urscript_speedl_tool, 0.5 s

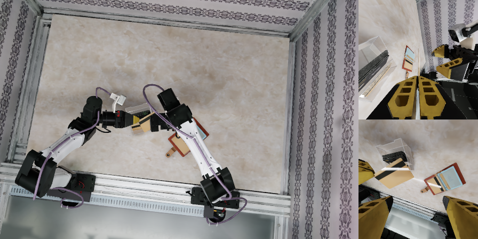R -45 1278 209, -22 97 2, 97 22 10, 92. L -171 1303 234, 95 31 2, 31 -93 -22, 0. Camera 1451, 0 98 18, 100 0 0

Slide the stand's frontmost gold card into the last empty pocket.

speedl(in_tool([-0.022, -0.015, -0.010, -0.09, -0.12, -0.66]), a=5) # right
rq_move(1) # right
speedl(in_tool([-0.001, -0.001, 0.001, -0.01, 0.00, 0.00]), a=5) # left
rq_move(255) # left
